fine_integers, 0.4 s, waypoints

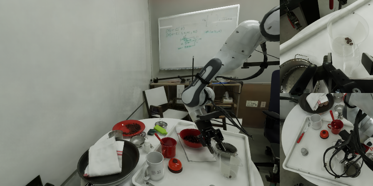R 414 -92 80, -58 41 -71, 60 80 -2, 55. Camera 397 580 546, 55 -80 -25, -83 -55 -6
41422,-9173,7960,-7595,-22537,-2802,5466

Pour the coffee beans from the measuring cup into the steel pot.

41430,-8673,7843,-7511,-22568,-3015,214
